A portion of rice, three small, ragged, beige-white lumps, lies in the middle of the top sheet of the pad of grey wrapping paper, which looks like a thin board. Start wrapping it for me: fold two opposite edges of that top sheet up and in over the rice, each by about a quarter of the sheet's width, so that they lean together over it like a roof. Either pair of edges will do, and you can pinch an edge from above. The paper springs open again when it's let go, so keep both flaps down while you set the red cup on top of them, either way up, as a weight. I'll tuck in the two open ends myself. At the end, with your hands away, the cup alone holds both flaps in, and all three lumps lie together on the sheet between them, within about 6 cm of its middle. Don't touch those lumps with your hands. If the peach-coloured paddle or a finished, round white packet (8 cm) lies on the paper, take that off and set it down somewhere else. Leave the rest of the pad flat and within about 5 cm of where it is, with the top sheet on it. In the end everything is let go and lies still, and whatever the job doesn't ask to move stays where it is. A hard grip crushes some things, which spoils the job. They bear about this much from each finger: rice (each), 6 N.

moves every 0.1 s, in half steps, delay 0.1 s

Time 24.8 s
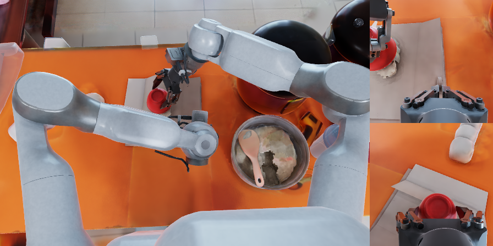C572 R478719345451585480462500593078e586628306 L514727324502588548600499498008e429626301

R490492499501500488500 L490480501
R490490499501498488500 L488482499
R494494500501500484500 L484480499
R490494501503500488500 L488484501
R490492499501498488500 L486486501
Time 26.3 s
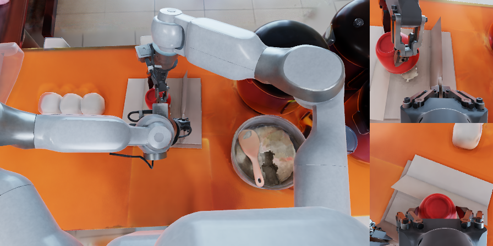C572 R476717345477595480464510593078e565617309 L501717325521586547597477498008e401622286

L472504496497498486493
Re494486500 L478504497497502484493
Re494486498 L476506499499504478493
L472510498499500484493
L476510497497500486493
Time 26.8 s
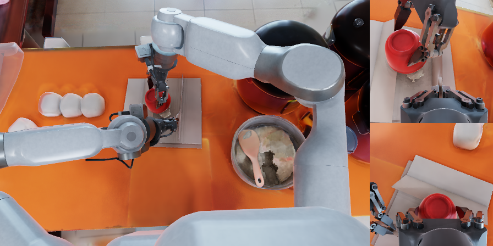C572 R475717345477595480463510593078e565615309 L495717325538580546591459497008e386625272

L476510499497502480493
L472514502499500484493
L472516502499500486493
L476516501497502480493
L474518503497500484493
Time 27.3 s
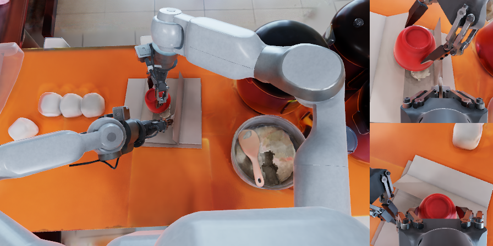C572 R475717345477595480464510593078e565615309 L491718324551574544584446495008e379628262

L474520503497500486493
L478520501497502480493
Re494488500 L474522503497500486493
R508500498500500506500e518492497 L482516503
R520500501501500510500 L496506502e504486508
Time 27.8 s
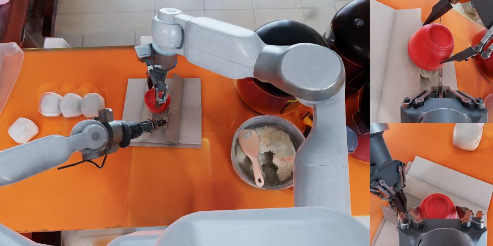C572 R475717345476595480463510592078e566615308 L485722325563566542574433495008e375630254

R524504499499502522500 L498504500e503484510
R520508497498502532500 L498504500
R520512495496502530500 L492506502500500500514
R514512495497502526500 L488510501500500500513
R504506496497502516500 L488506501500500500510
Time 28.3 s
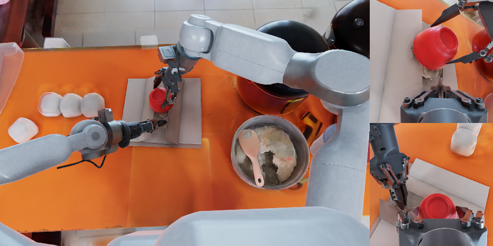C572 R479718345457588481462501592078e581619307 L485723325563566541573432495013e375629255

R504504492 L492500500
R500502494 L492494502
R498500494 L490490501
R498506496 L486486501
R498510496500500504500 L484482501
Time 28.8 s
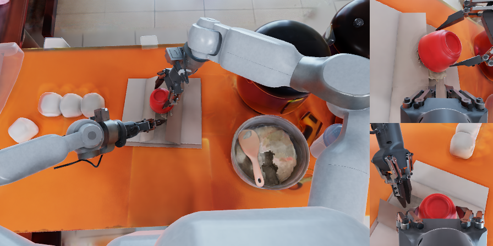C572 R479719345453586481462500593078e585621306 L482722325563566541574432495019e374628253

R500510496 L490482493502500504500
R502506496 L499484486
L505486480500500504500
R498502498500500502500 L501488484500500506500e498484496
L503486484500500504500
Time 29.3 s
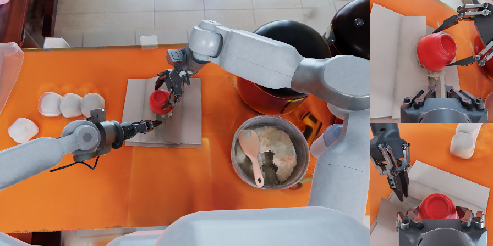C572 R479720345452586481462499593078e585622306 L480719323560568542576435495019e372627249

R500502498 L501490486500500504500
L501492488500500504500
R500502500 L501492490
L501492490500500502500
L501494490500500504500
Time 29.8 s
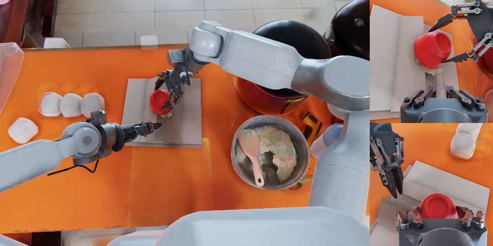C572 R479720345452585481462499593078e586622306 L480716320558570542578438495019e372625247

R500502500500500502500 L503494490
L503494490500500502500
L501494490
L501494490500500502500
L500494492500500504500
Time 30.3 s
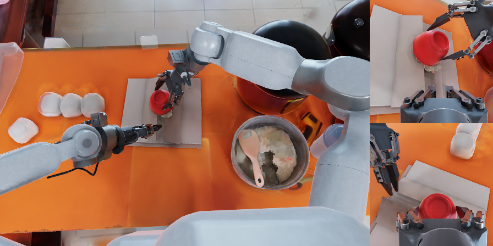C572 R479720345451585481462499593078e586623306 L480715318556571542580440495019e372624246

L501494490
L503492490500500502500
L500494492
R500502500 L502494492500500502500
L500496494
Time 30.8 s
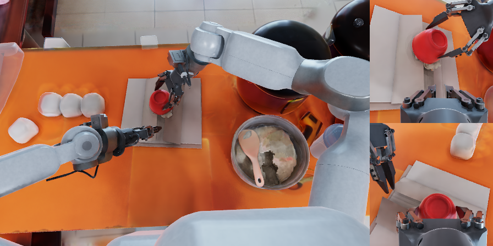C572 R479720345451585481462499593078e586623306 L480714316554573542581442495019e371624245

L502496496
hold
hold
hold
hold
hold
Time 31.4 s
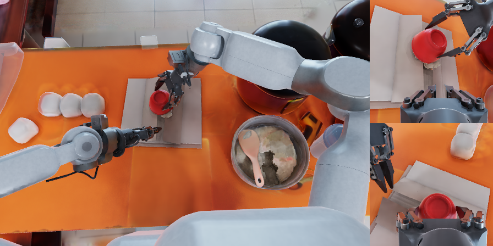C572 R479721345451585481462499593078e586623306 L481713316554573542582443495019e371623245

hold
hold
R500500500500500502514
R500500500500500502512
R500500500500500500509
hold
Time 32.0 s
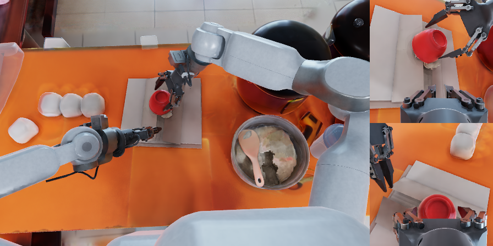C572 R479721345450585481462499593087e586623306 L480713315554573542582443495019e371623245

hold
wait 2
R498488500
R500476500
R500446500
R500424502
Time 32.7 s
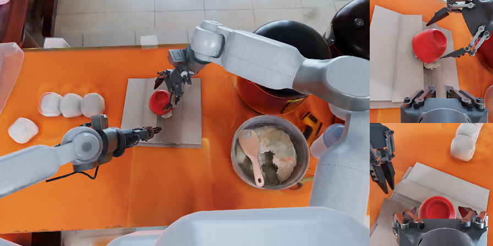C572 R479718344451585480462499593088e587621305 L480713315554573542582443495019e371623245

R500398506
R500388506
R500426506
R500472506
R504502498
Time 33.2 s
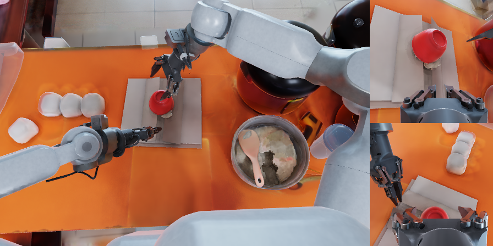C572 R478698345450584481462498592088e588612304 L480713315554573542582443495019e371623245

R504502498
R504502498
R504502500
R504502500
hold
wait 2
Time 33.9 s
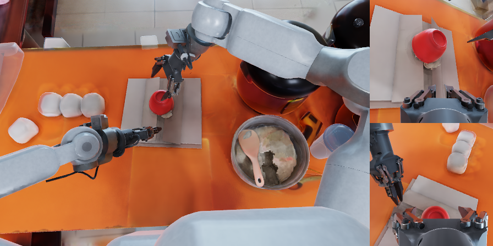C572 R479698345450585481462499593088e589612304 L480713315554573542582443495019e371623245

hold
hold
hold
hold
hold
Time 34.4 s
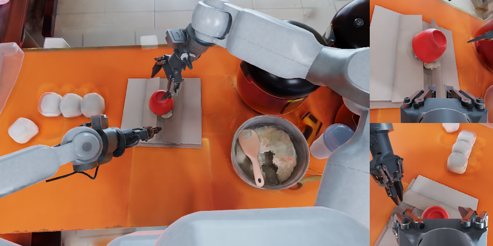C572 R479698345450585481462499593088e589612304 L480713315554573542582443495019e371623245

hold
hold
hold
hold
hold
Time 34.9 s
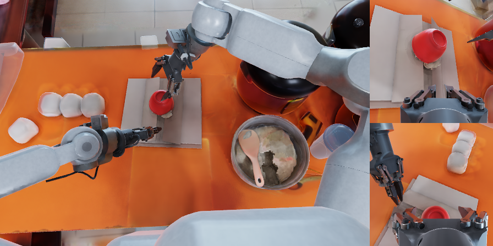C572 R479698345450585481462499593088e589612304 L480713315554573542582443495019e371623245

done
